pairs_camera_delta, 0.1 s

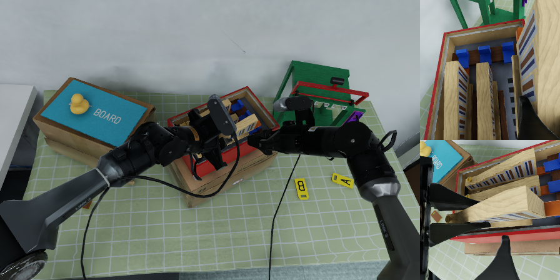R 118 -4 669, -62 -4 79, 78 -14 61, 49. L 34 -6 680, 56 -5 83, 45 86 -25, 18. Camera 849, 9 -51 -86

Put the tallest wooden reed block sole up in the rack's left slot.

R: position x=-34 y=+26 z=-43 rotation rx=-7.4 ry=-8.4 rz=+7.8 grip=+1 | L: position x=-10 y=-2 z=-23 rotation rx=+13.1 ry=+1.5 rz=+2.8 grip=-15
